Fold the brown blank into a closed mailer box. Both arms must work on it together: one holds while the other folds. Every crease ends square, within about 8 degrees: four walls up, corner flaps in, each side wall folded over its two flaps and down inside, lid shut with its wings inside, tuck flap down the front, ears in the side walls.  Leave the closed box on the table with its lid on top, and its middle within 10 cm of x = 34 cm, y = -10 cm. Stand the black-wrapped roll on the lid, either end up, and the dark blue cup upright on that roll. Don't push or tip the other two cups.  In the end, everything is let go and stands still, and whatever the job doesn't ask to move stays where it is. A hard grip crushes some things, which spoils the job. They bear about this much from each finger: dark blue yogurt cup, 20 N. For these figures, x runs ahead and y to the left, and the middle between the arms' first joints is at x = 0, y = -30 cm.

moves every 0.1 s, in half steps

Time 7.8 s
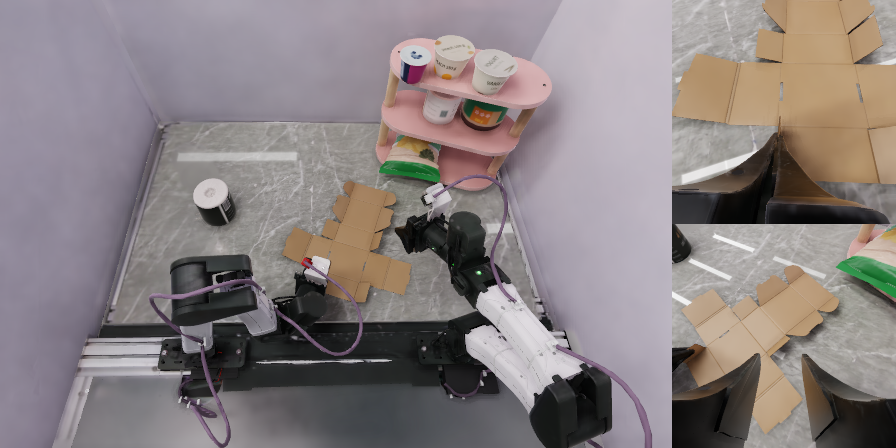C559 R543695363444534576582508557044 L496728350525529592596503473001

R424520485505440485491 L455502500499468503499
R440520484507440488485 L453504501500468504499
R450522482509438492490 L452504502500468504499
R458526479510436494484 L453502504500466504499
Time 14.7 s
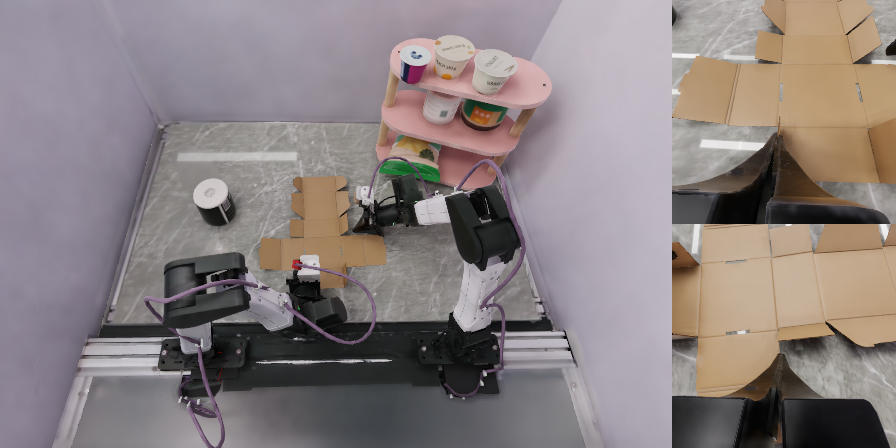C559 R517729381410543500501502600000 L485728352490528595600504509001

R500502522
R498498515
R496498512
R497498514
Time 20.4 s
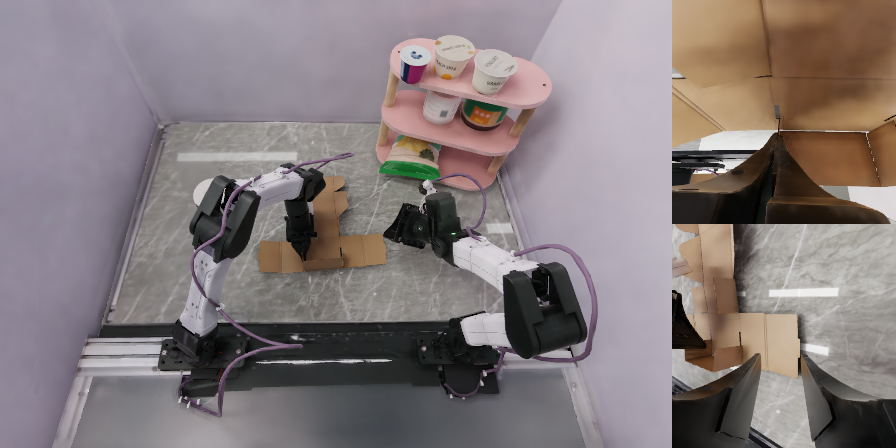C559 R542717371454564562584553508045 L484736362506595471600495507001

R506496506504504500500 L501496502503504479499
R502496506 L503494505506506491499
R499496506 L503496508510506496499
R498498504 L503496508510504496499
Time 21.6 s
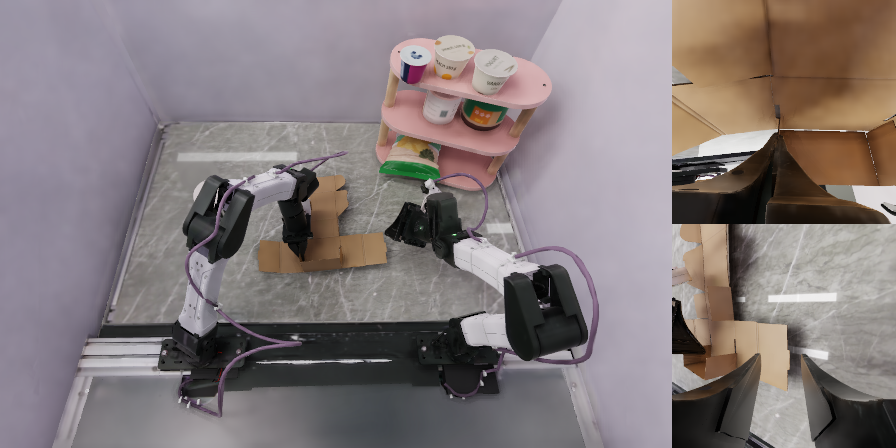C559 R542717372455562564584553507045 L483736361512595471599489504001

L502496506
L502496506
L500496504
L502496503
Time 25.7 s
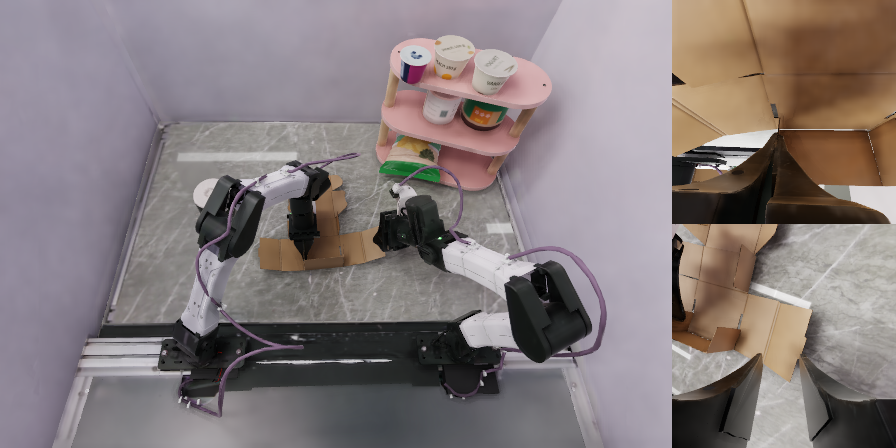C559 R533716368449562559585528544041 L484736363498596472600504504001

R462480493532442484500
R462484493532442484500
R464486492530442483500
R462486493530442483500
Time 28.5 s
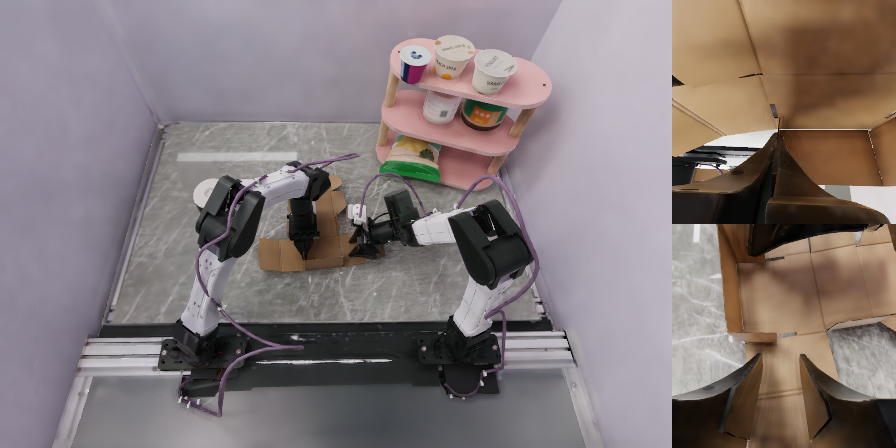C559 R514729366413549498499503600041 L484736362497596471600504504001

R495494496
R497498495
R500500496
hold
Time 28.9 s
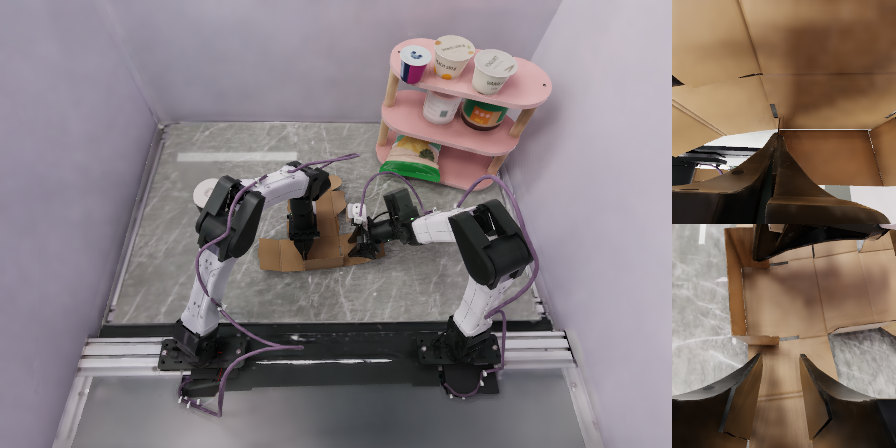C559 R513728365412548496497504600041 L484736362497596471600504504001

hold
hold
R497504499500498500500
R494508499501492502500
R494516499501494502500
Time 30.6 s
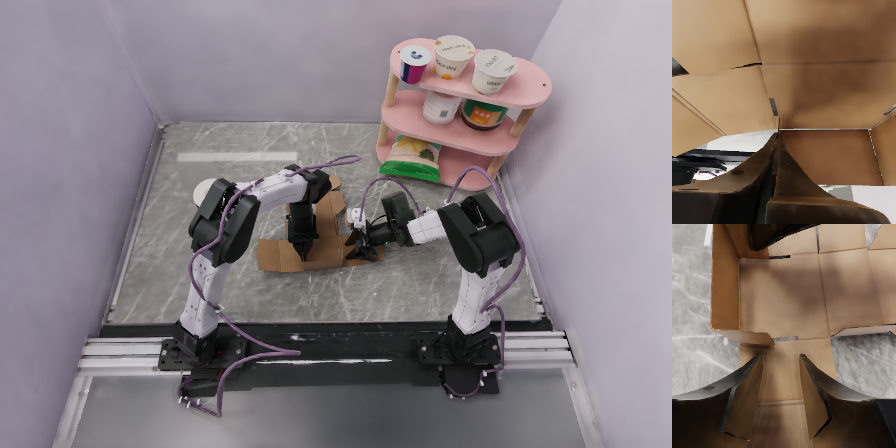C559 R512733366411544492492501600041 L483735362496598479600505504001

R513520494497504492500 L505500504502498499513
R513520494495504492500 L505500504502498499512
R513518494495504492500 L504500502
R511516495496504493500 L504500502
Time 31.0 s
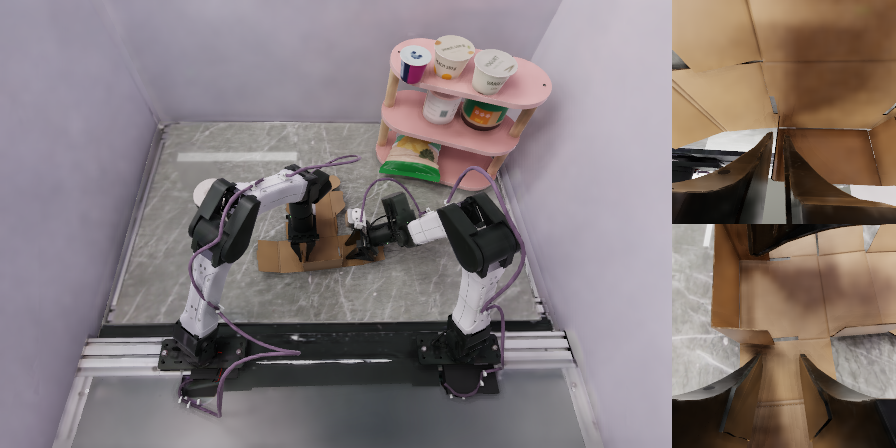C559 R512733366410544492492501600041 L483735362496598479600505505013

R511516495496504493500 L504500502
R511516495496504493500 L504500502502500499510
R511516495496504493500 L503500501502502499510
R511516495496504493500 L501500502500502500507
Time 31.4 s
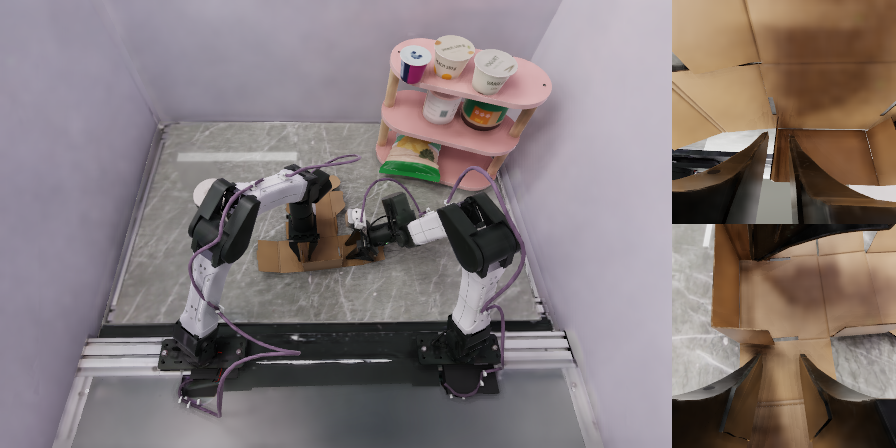C559 R512733366410543492492500600041 L484735362497598480600505505023

R511516495496504493500
R511516495495504492500
R511516495495504492500
R511516495495504492500 L500488500
R511516495495504492500 L500476500
R511516495495504492500 L500448500
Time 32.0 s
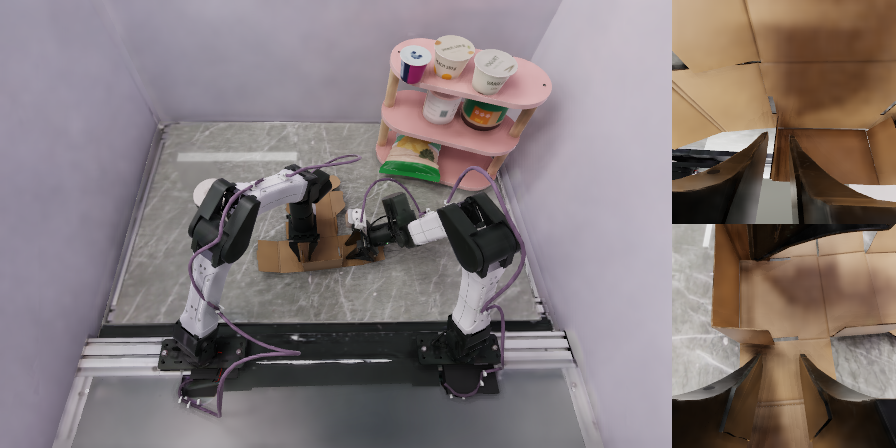C559 R512733366410543492492500600041 L484735362496598480600505505023

R511516495495504492500 L501420502
R511516495495504492500 L501418502
R511516495495504492500 L499430498
R511516495495504492500 L489454505507500503500
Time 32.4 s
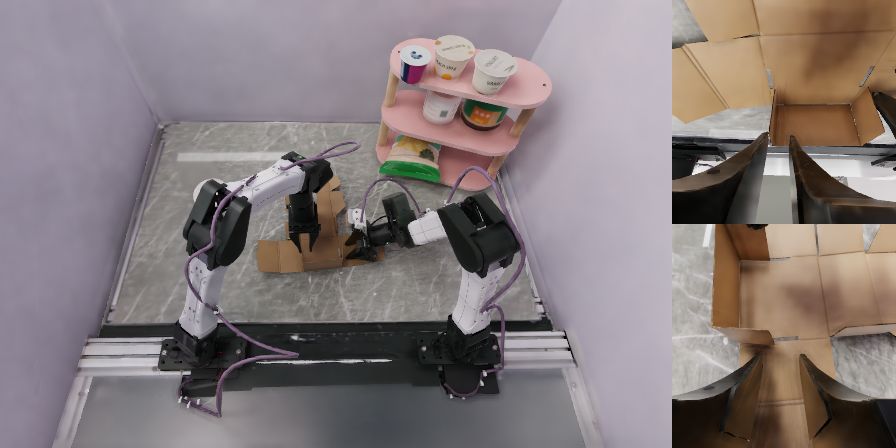C559 R512733366410543492492500600041 L485724364498598482600503505023

R511516495495504492500 L485468517515500505500
R511516495495504492500 L481470541529500505507
R511516495495504492500 L477464560544500505507
R511516495495504492500 L475464573551500505510
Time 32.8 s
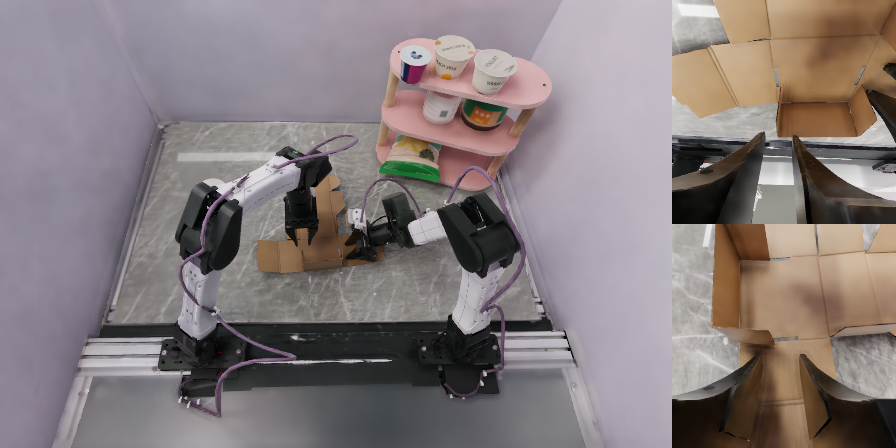C559 R512733366410543492492500600041 L483719368497600494600503505030

R511516495495504492500 L473468581556498507505
R511516495495504492500 L471474585556498507508
R511516495495504492500 L470478590558498508505
R511516495495504492500 L470494595557496499506
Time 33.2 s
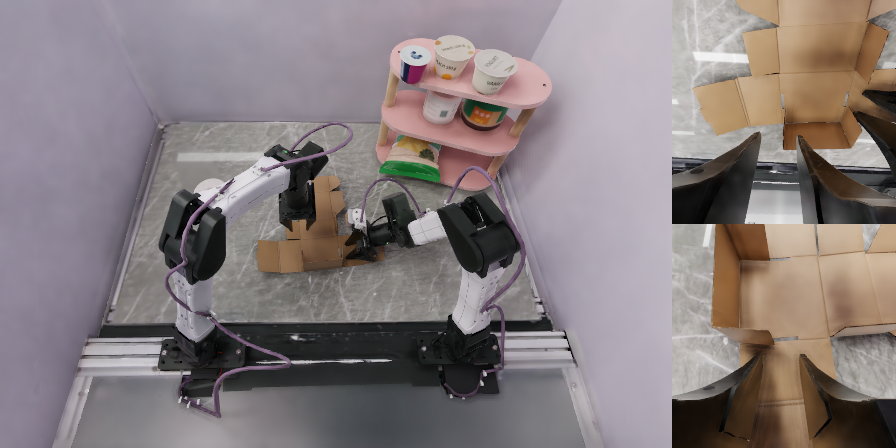C559 R512733366410543492492500600041 L481713377496598519600503505039

R511516495495504492500 L474506600558494491500
R511516495495504492500 L472520605557492482505
R511516495495504492500 L477520612559492477500
R511516495495504492500 L490508596548494481500
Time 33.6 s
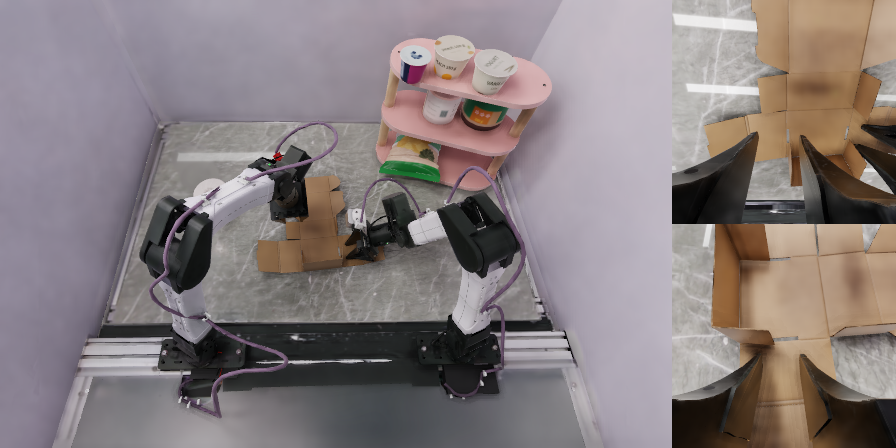C559 R512733366410543492492500600041 L476717386501592538599495509043

R511516495495504492500 L498502594546496480500
R511516495495504492500 L502498589545496481500
R511516495495504492500 L495502581542496480500
R511516495495504492500 L493498566534496486500
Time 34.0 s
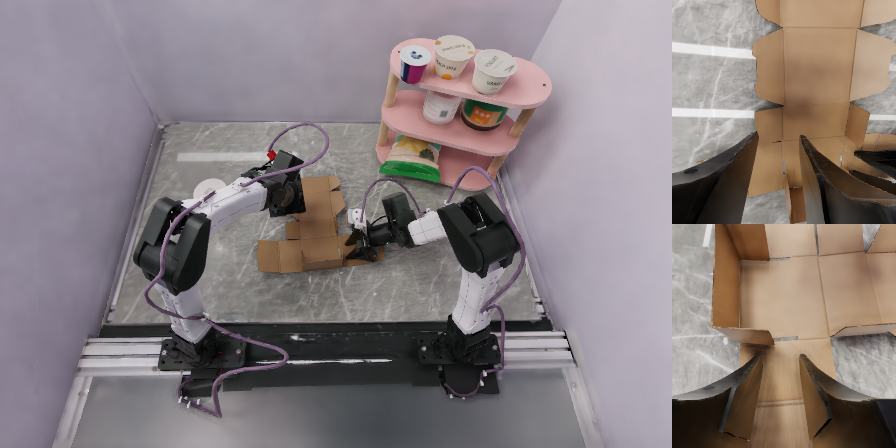C559 R512733366410543492492500600041 L475719394506585552599487510044

R511516495495504492500 L496492564532496484506
R510516496495504492500 L501488557531498485506
R511516495495504492500 L500492552528498484500
R511516495495504492500 L498492549525498487500
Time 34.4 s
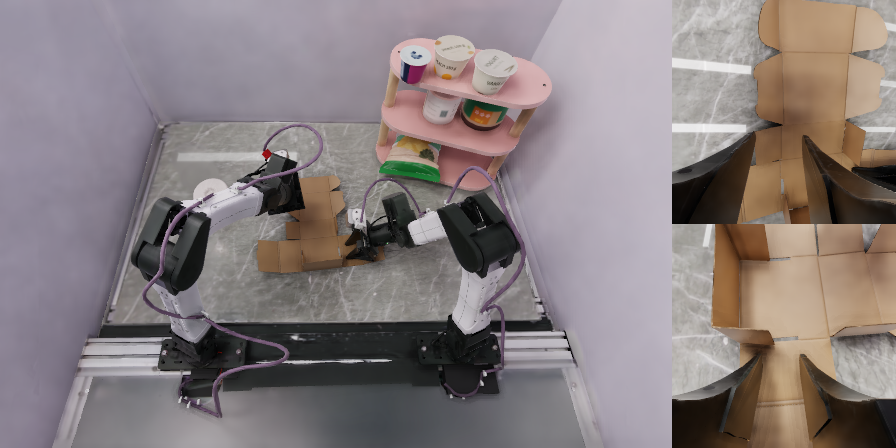C559 R512733366410543492492500600041 L474720399510580559598481510049

R511516495495504492500 L497492547525498487500
R511516495495504492500 L497492544523500488500
R511516495495504492500 L496496543521500489500
R511516495495504492500 L498494537520500490500
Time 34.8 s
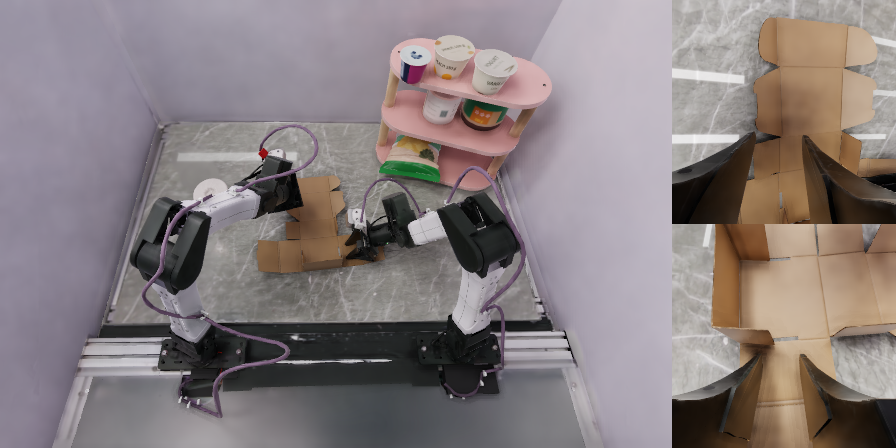C559 R512733366410543492492500600041 L474719402512575565597476509049

R510516496495504492500 L500492533517500494500
R511516495495504492500 L500496526511500495500
R511516495495504492500 L500496522510500496500
R511516495495504492500 L499498520508500497500
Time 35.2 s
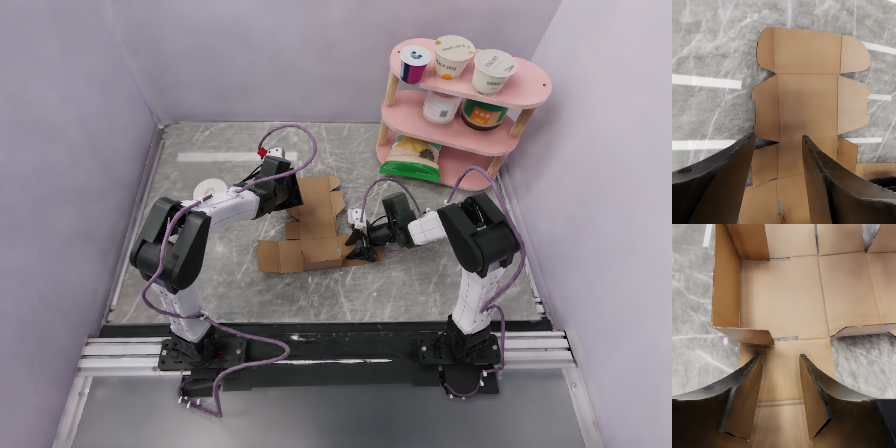C559 R512733366410543492492500600041 L474719404513573567596474509049

R511516495495504492500 L499498520508500497500
R511516495495504492500 L496500517506500498500
R511516495495504492500 L498504511
R511516495495504492500 L498508504
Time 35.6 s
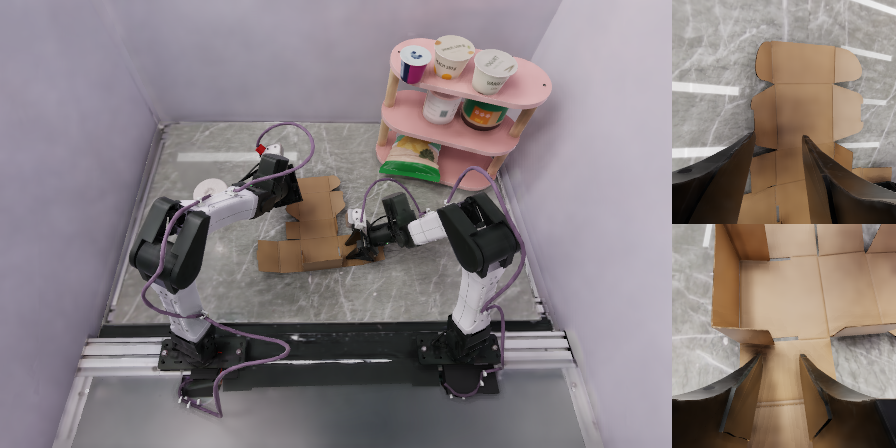C559 R512733366410543492492500600041 L474717406514570570596472508049

R511516495495504492500 L500512500
R511516495495504492500 L500514496
R511516495495504492500 L500514496
R511516495495504492500 L500510496
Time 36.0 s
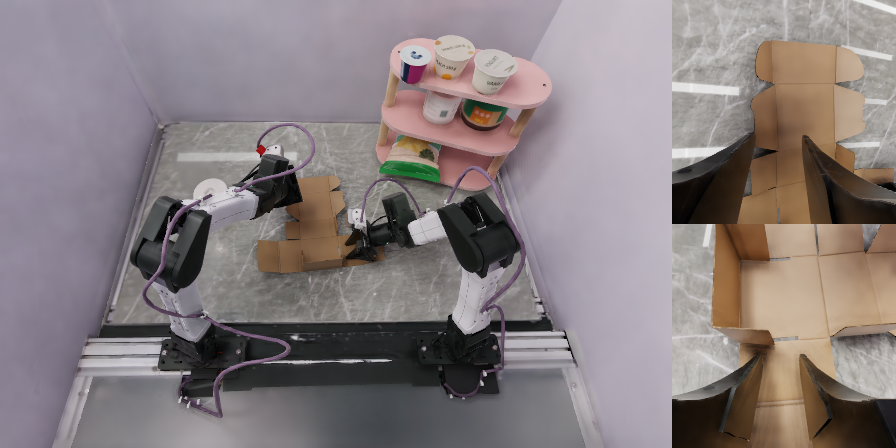C559 R512733366410543492492500600041 L474718406514571569596473508049

R511516495495504492500 L499504498
R511516495495504492500
R511516495495504492500
R511516495495504492500
R511516495495504492500 L497506528500498504500
R511516495495504492500 L492512558500496507500
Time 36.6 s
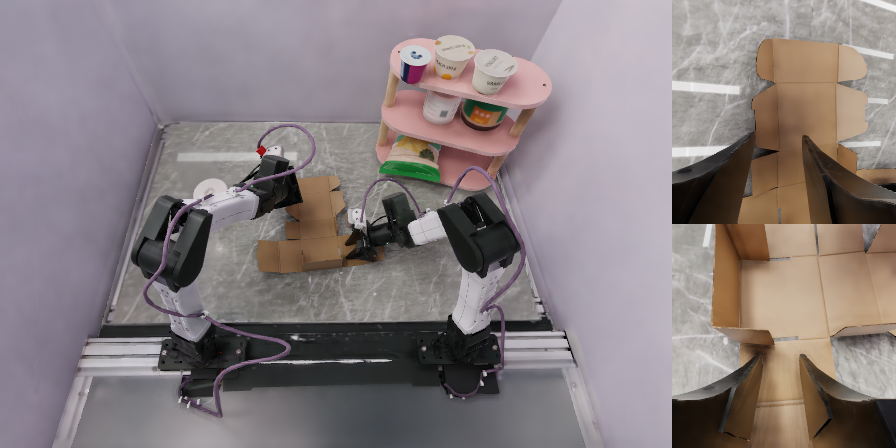C559 R512733366410543492492500600041 L474720407514572569596474508049

R511516495495504492500 L491514575501496509500
R511516495495504492500 L488504593502494511505
R511516495495504492500 L488496596505494511505
R511516495495504492500 L487492591505494511500
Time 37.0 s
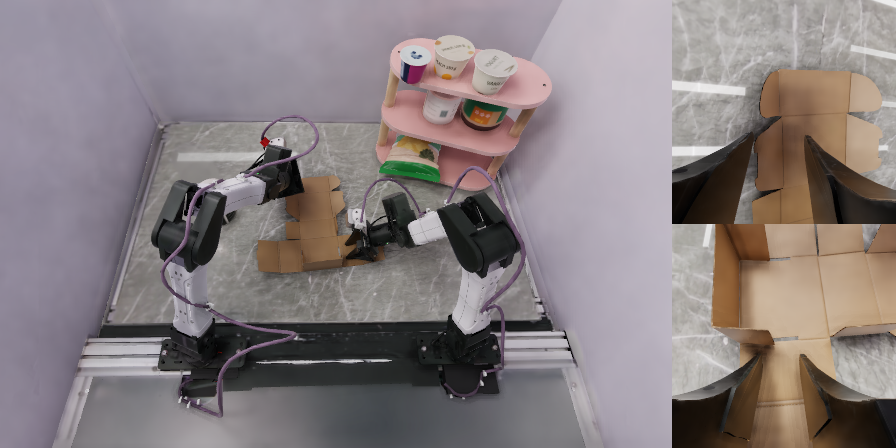C559 R512733366410543492492500600041 L473724419510572568597477510054

R511516495495504492500 L487494568503494512500
R511516495495504492500 L484494546502494511500
R511516495495504492500 L490506525501496509500
R511516495495504492500 L495516518502496506500
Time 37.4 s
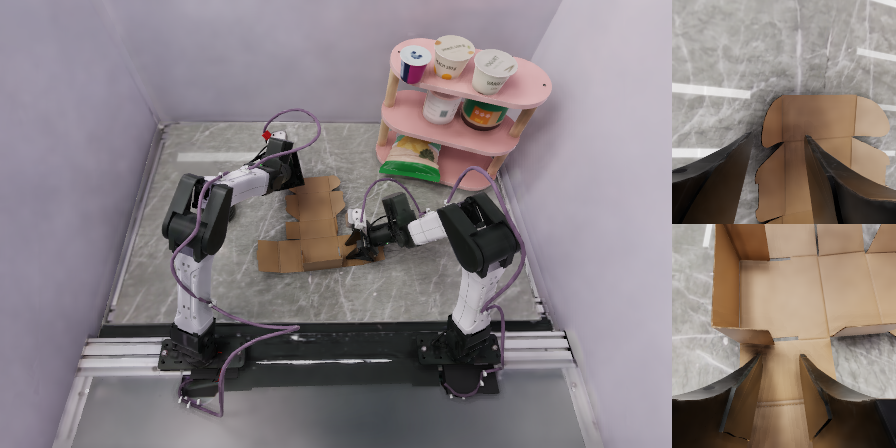C559 R512733366410543492492500600041 L472727425507573568598481511054

R511516495495504492500 L495534515
R511516495495504492500 L498542515504496502500
R511516495495504492500 L499526517508496502500
R511516495495504492500 L497510514508496502500
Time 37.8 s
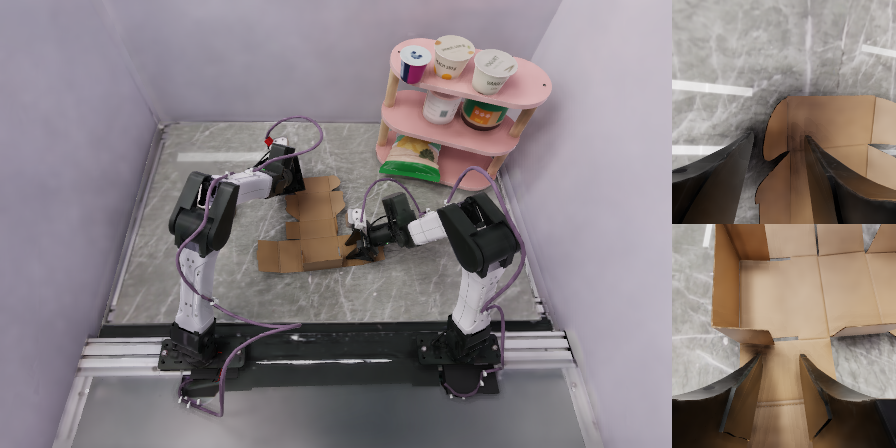C559 R512733366410543492492500600041 L472733426506574567598482511054

R511516495495504492500 L505496511507496507482
R511516495495504492500 L511496510502498515482
R511516495495504492500 L518490510501498531474
R511516495495504492500 L524482511499498543486
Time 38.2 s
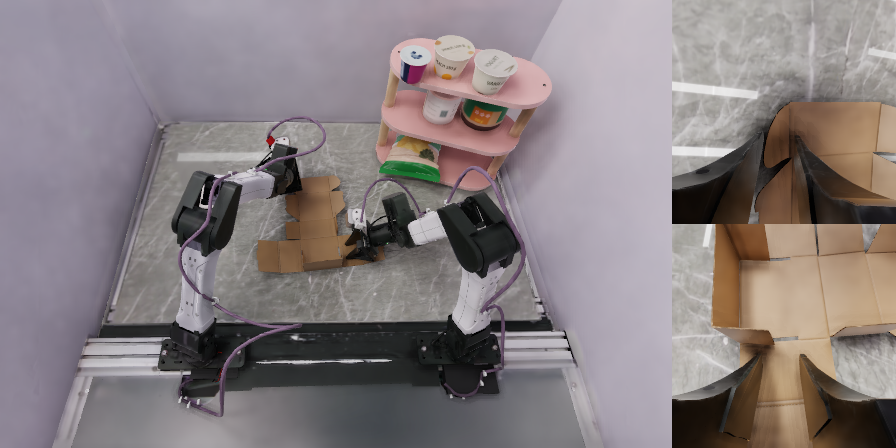C559 R512733366410543492492500600041 L472734427501573568598488512029

R511516495495504492500 L521484508500498533480
R511516495495504492500 L511488502500498519488
R511516495495504492500 L488496500500496507479
R510516496495504492500 L485500502500496500486
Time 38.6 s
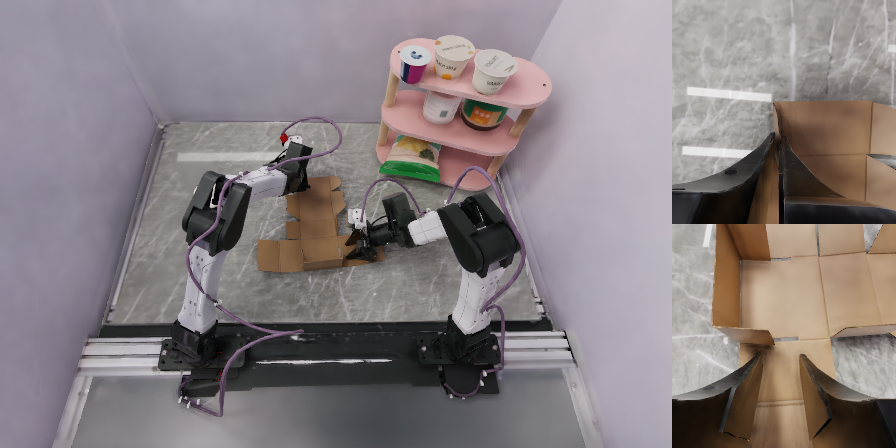C559 R512733366410543492492500600041 L476733428495573568599497510004

R510516496495504492500 L489498502501496497492
R510516496495504492500 L494498502
R510516496495504492500 L494498502
R510516496496504493500 L494498502
R510516496496504493500 L494498502501498497514
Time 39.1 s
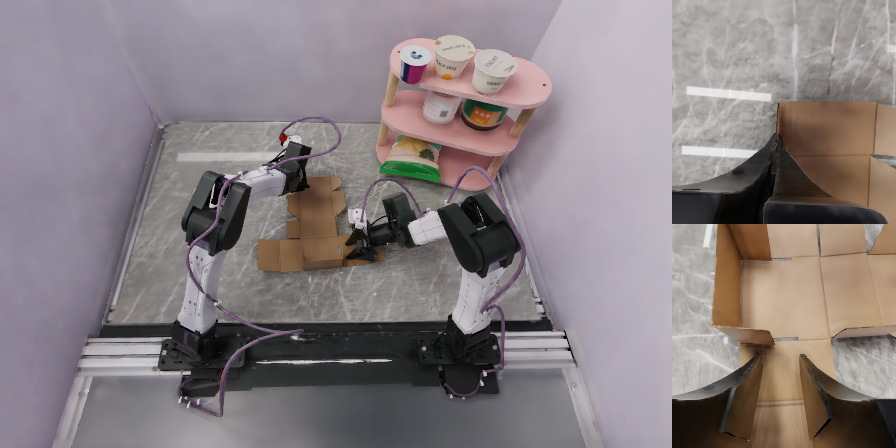C559 R512733366410543492492500600041 L475733428496573568599496511001

R510516496496504493500 L496498500501498497505
R510516496496504493500 L496498500
R510516496496504493500 L499492503
R510516496495504492500 L499490503
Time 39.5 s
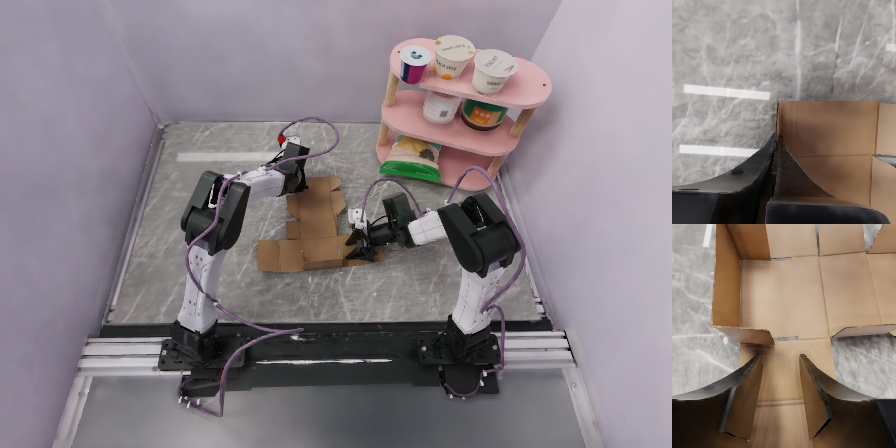C559 R512733366410543492492500600041 L475734427496574567599495511001

R510516496495504492500 L499492503
R508516495495504492500 L499492503
R510516496496504493500 L499492503503498501518
R510516496496504493500 L499492503503498501518
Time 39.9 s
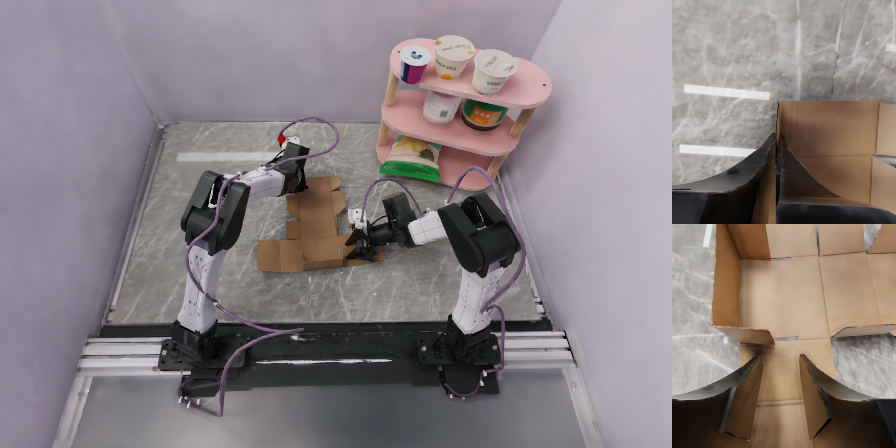C559 R512733366410543492492500600041 L475734428496574568599495511011

R508516495495504492500 L499492503503498501514
R508516495495504492500 L499492503
R510516496495504492500 L501494502
R510516496496504493500 L503494501
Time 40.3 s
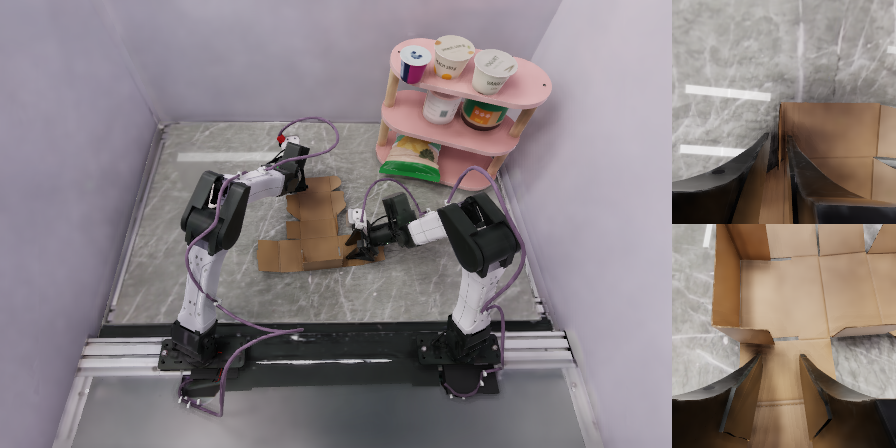C559 R512733366410543492492500600041 L474734428495573568599496512019

R510516496495504492500 L503494501
R510516496495504492500 L503494501500500500507
R510516496495504492500 L503494501500500500507
R510516496495504492500 L503494501500500500505
R510516496496504493500 L503494501
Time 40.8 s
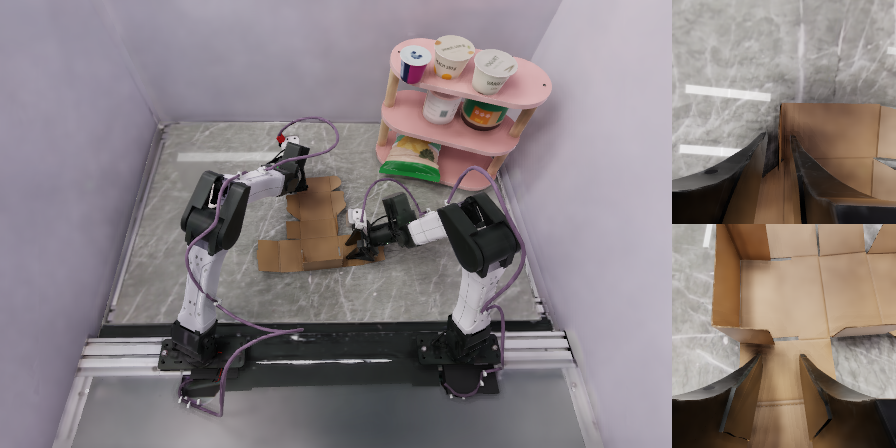C559 R512733366410543492492500600041 L474734428495573568599496512025

R510516496495504492500 L501494502
R508516495495504492500 L500496500
R508516495495504492500 L498476501
R508516495495504492500 L497458499
R510516496496504493500 L494428499
R510516496496504493500 L495402503
R510516496495504492500 L499412506
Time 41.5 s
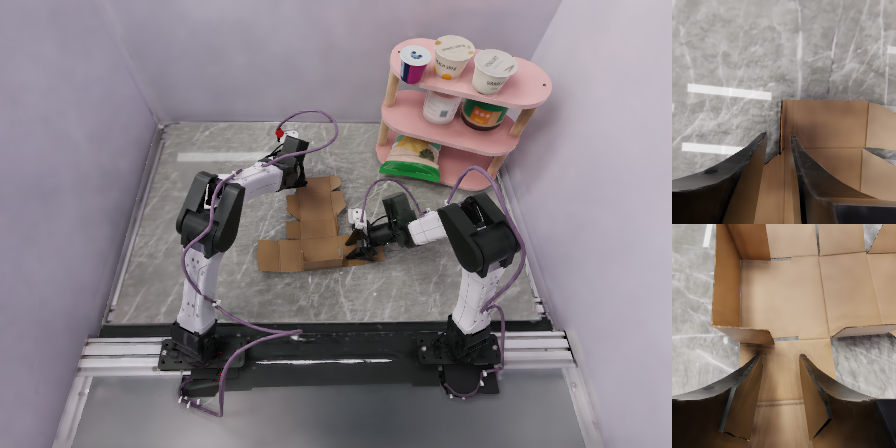C559 R512733366410543492492500600041 L474725428495573568599496512025

R508516495495504492500 L498440504
R510516496495504492500 L496478498
R510516496495504492500 L494504494495502503500
R510516496495504492500 L495508496495502503500
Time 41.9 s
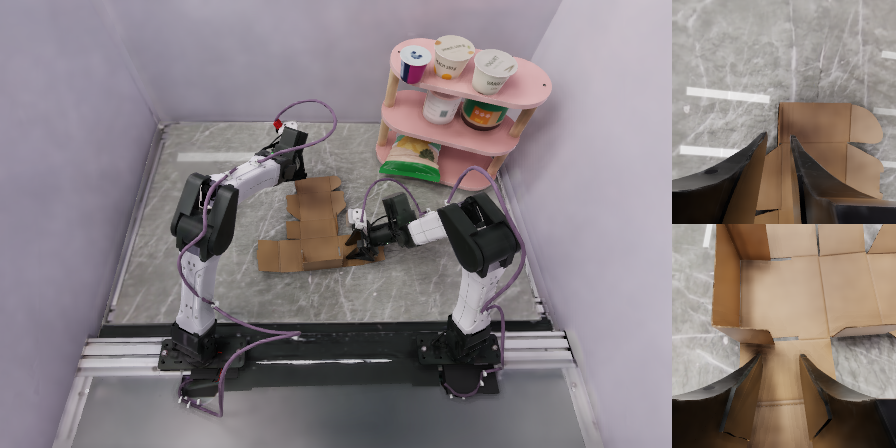C559 R512733366410543492492500600041 L474720428495572569599495512025

R510516496495504492500 L497506499
R508516495495504492500 L496504500
R510516496496504493500 L496504500
R510516496495504492500 L496504500
R510516496495504492500
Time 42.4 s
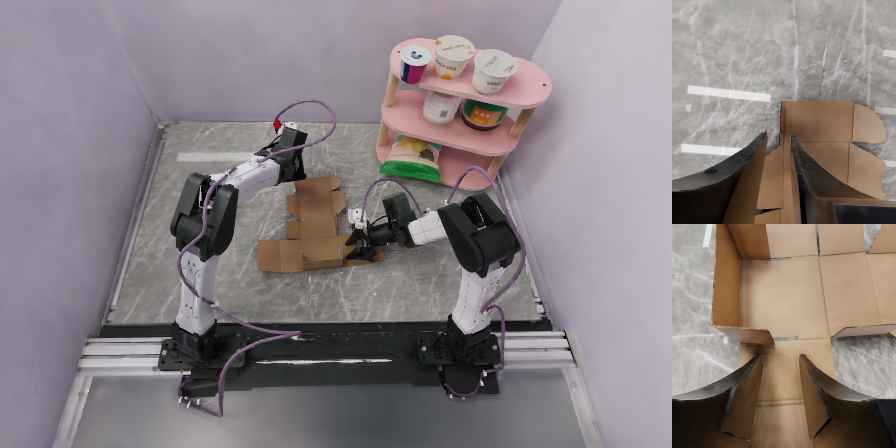C559 R512733366410543492492500600041 L474720427495573568599495512025

R510516496496504493500
R510516496496504493500 L504502502
R508516495495504492500 L504500502
R508516495495504492500 L504502502
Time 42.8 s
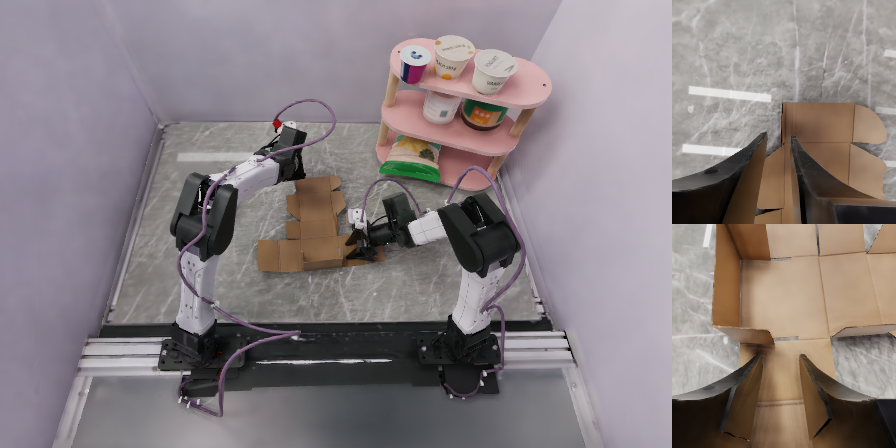C559 R512733366410543492492500600041 L473720428495573569599496512025

R508516495495504492500 L504504500
R510516496496504493500 L503506498
R510516496496504493500 L503506498
R510516496495504492500 L503506498
R508516495495504492500 L502506499
R510516496495504492500 L502506499
R510516496495504492500 L502506499
R510516496496504493500 L502506499
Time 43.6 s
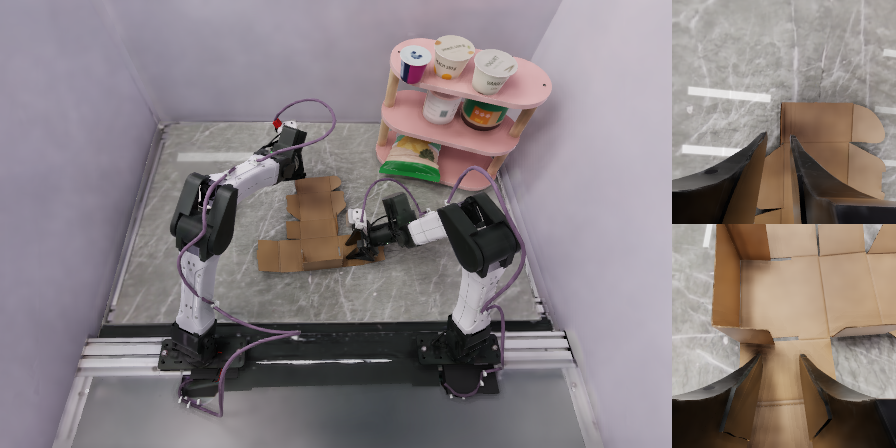C559 R512733366410543492492500600041 L473719428495573569599495512025

R508516495496504493500 L498512471500500488516
R508516495495504492500 L496520441500500478516
R510516496495504492500 L493522438500498478512
R508516495495504492500 L495502432506498472520
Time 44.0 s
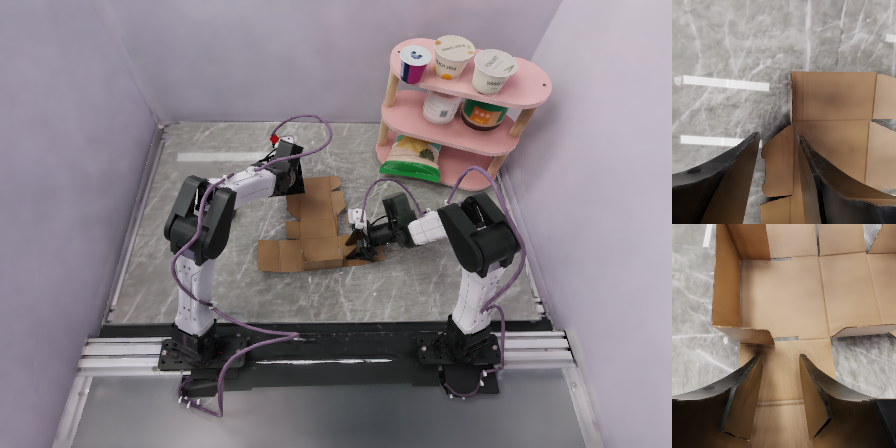C559 R512733366410543493492500600041 L472727418498577564599493511043

R508516495495504492500 L503478446517496463519
R510516496495504492500 L503476448517496463513
R510516496495504492500 L503476465516494469500
R510516496495504492500 L509474487514494474500
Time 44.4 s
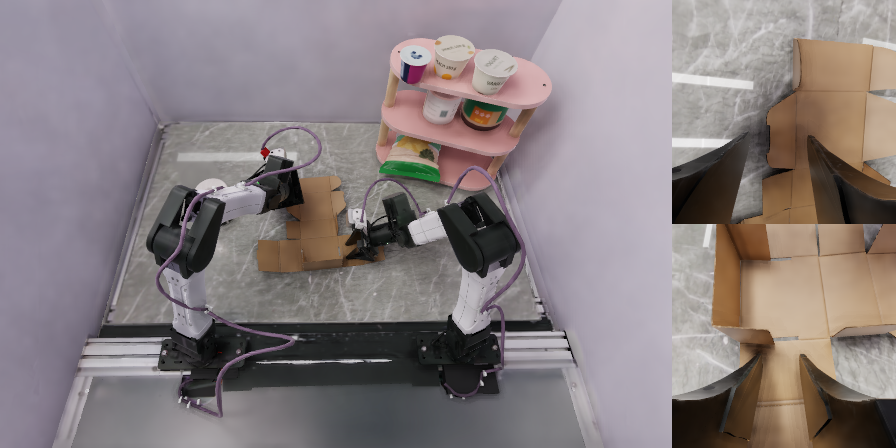C559 R512733366410543493492500600041 L471727410507575566598481511059

R510516496495504492500 L508494497513496480500
R508516495495504492500 L505512497510496486500
R508516495495504492500 L504530500508496490500
R510516496496504493500 L504544502506496491500
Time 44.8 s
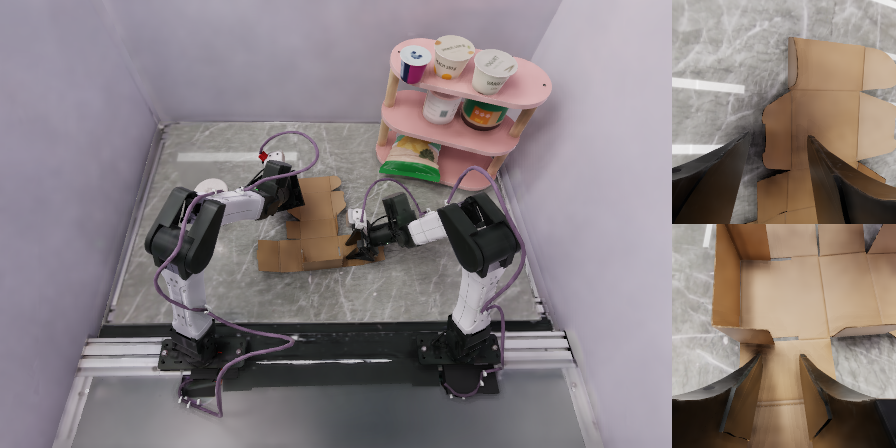C559 R512733366410543493492500600041 L472728409510572569596476511059

R510516496495504492500 L502540503505496492500
R510516496495504492500 L501538497
R510516496495504492500 L507522496500498500486
R510516496495504492500 L513506499502498506486
